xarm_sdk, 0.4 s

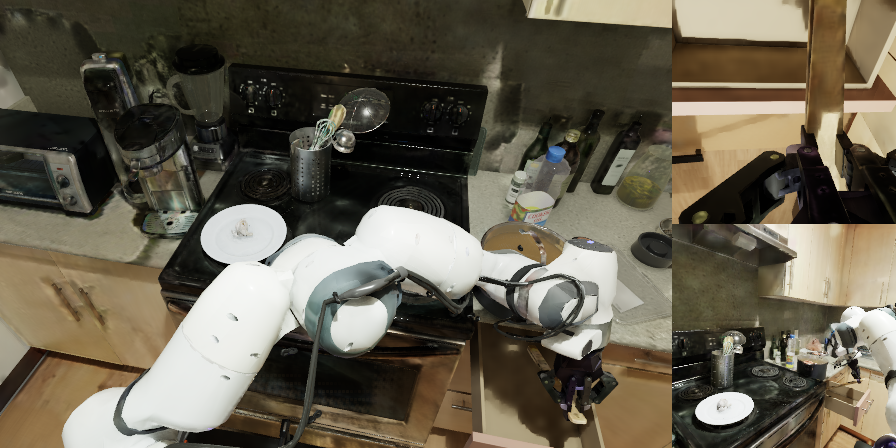R 264 -667 53, -41 -13 -90, 4 -99 13, 17. Camera -139 -258 877, 72 9 -69, 13 -99 1
arm.set_servo_cartesian([264.4, -667.5, 52.8, 172.0, 24.5, -0.9])
arm.set_gripper_position(163)

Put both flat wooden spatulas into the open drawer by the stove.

arm.set_servo_cartesian([301.9, -677.0, -72.5, 179.8, -1.9, -3.5])
arm.set_gripper_position(3)
